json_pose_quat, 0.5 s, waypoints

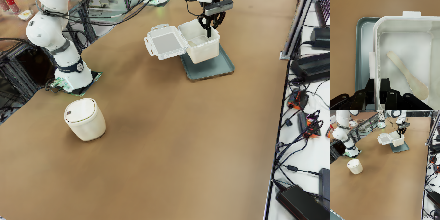R 618 378 158, 1 3 -100, -78 -63 -3, 4. Camera 879 -584 743, -35 56 -75, 90 41 -12
{"arm": {"position": [0.618, 0.378, 0.158], "rotation": [0.014, -0.902, 0.432, -0.001], "gripper": 0.004}}

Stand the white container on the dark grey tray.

{"arm": {"position": [0.637, 0.398, 0.130], "rotation": [-0.018, -0.899, 0.437, 0.008], "gripper": 0.000}}
